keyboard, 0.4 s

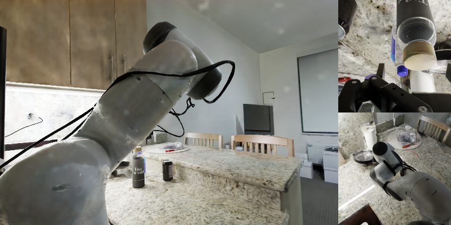R -185 155 964, -9 83 56, -98 2 -19, 88. Camera 567, 0 -3 100, 100 4 0

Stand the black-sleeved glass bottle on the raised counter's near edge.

> a2 f13 w5
